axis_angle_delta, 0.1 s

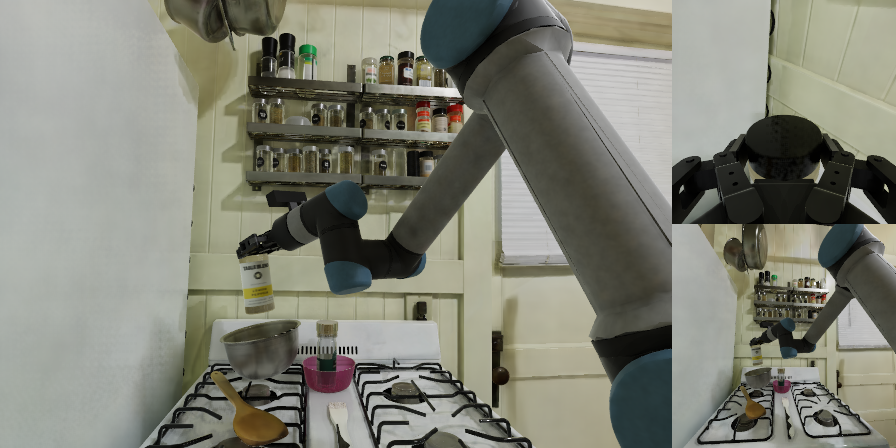R 647 355 290, 84 43 -34, 48 -87 10, 61. Camera -163 500 294, 92 -39 8, -39 -92 2

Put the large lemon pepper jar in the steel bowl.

position: -0.5 0.6 -2.4; rotation: -0.51 0.50 0.70 1.3; gripper: 2.1
